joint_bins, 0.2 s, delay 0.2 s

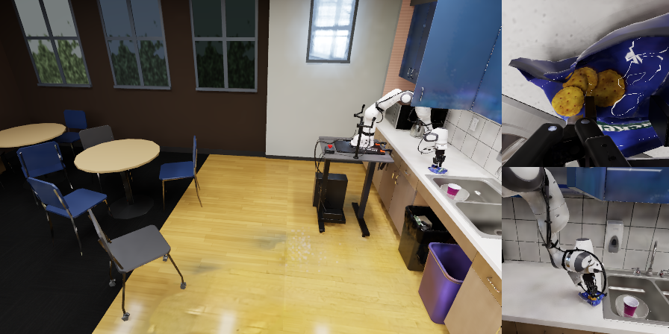R joints -26 43 -7 -111 -5 164 31, 545 -364 51, 10 -18 -98, 86 51 -1, 45. Camera -818 -2785 1165, -12 88 -45, 99 13 0

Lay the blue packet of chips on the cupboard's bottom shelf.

127 128 128 128 128 128 127 16
